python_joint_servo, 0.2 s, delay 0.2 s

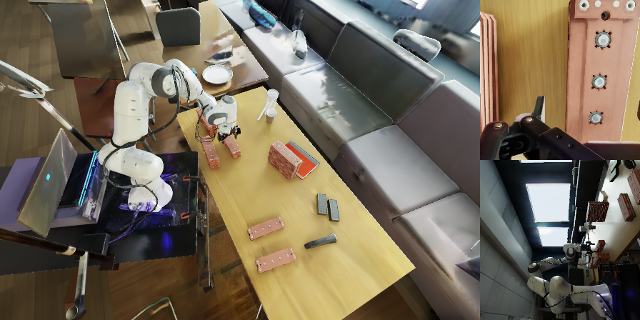R joints 67 38 -21 -123 31 154 88, 398 368 73, -3 0 -100, 93 36 -3, 89. Camera 379 -481 1173, 6 53 -84, 100 -10 1
arm.servo_j([1.161, 0.662, -0.367, -2.151, 0.542, 2.684, 1.542])
arm.gripper.move(0.089)

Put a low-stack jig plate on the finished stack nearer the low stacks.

arm.servo_j([1.150, 0.716, -0.353, -2.123, 0.558, 2.727, 1.536])
